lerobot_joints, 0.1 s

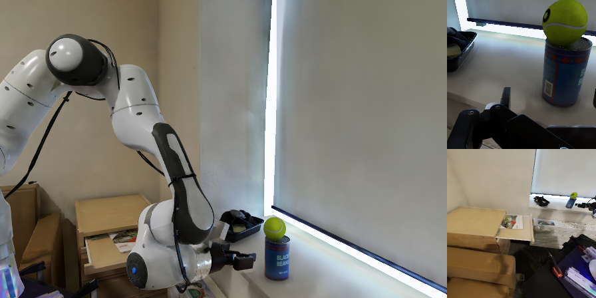R joints -49 37 -20 -129 127 104 19, 384 -500 142, 94 -26 -22, -27 -96 0, 90. Camera -381 -818 529, 89 44 -12, 44 -90 1
{"j1.pos": -48.9, "j2.pos": 36.8, "j3.pos": -20.2, "j4.pos": -129.0, "j5.pos": 126.9, "j6.pos": 104.3, "j7.pos": 19.0, "grip.pos": 100}

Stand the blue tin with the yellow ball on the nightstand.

{"j1.pos": -49.0, "j2.pos": 38.1, "j3.pos": -20.0, "j4.pos": -127.1, "j5.pos": 127.1, "j6.pos": 104.5, "j7.pos": 19.6, "grip.pos": 100}
